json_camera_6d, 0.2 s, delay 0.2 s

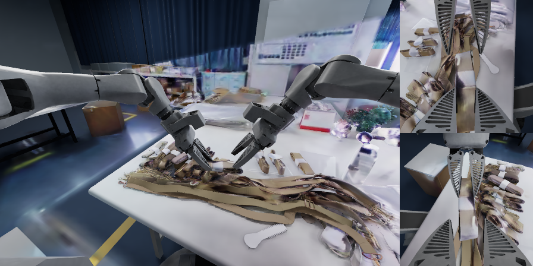R 136 95 603, -54 71 46, 11 -48 87, 70. L 32 117 627, 58 74 34, -13 50 -86, 40. Base. Camera 608, -1 -89 -46
{"right": {"position": [0.136, 0.095, 0.603], "rotation": [-0.836, -0.518, -0.180, 0.112, -0.483, 0.869], "gripper": 0.070}, "left": {"position": [0.032, 0.117, 0.627], "rotation": [0.801, -0.456, -0.388, -0.134, 0.495, -0.859], "gripper": 0.040}, "base": [0.000, 0.000, 0.000]}

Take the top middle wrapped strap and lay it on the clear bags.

{"right": {"position": [0.134, 0.095, 0.605], "rotation": [-0.835, -0.515, -0.195, 0.100, -0.491, 0.865], "gripper": 0.070}, "left": {"position": [0.032, 0.118, 0.627], "rotation": [0.801, -0.455, -0.388, -0.134, 0.495, -0.858], "gripper": 0.030}, "base": [0.000, 0.000, 0.000]}
